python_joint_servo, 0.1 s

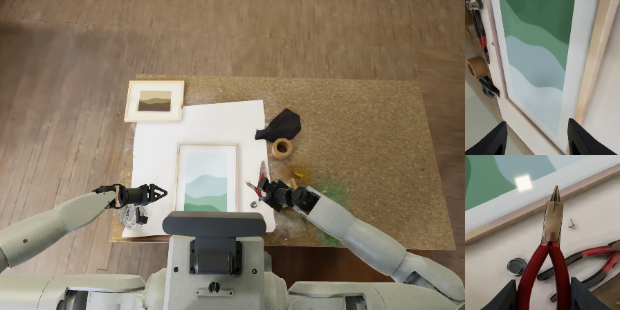R joints -3 -69 39 130 -36 -40 16, 361 -145 118, 26 56 -79, 91 -42 1, 40. L joints 6 89 -49 -123 -58 -25 -3, 341 249 128, 22 -73 -65, -2 66 -75, 46. Camera 75 -28 1284, 35 1 -94, 4 -100 0
right.servo_j([-0.044, -1.197, 0.681, 2.270, -0.631, -0.697, 0.281])
right.gripper.move(0.040)
left.servo_j([0.104, 1.557, -0.850, -2.149, -1.013, -0.436, -0.050])
left.gripper.move(0.046)

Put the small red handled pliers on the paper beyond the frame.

right.servo_j([-0.136, -1.113, 0.722, 2.223, -0.574, -0.752, 0.352])
right.gripper.move(0.000)
left.gripper.move(0.047)
